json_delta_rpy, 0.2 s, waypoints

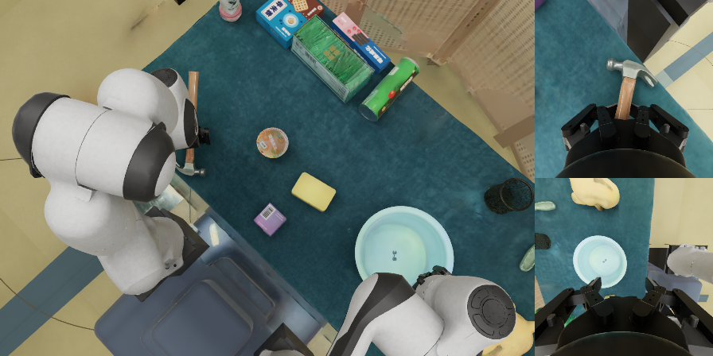R 331 -256 317, -2 1 -100, -100 0 2, 85. L 255 388 23, -11 -17 -98, -76 65 -2, 0. Camera 174 -7 1238, 14 14 -98, 71 -71 0

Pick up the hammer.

{"left": {"position": {"x": 0.6, "y": 6.4, "z": -5.9}, "rotation": {"roll": 1.4, "pitch": 0.5, "yaw": -0.4}, "grip": 0.18}}
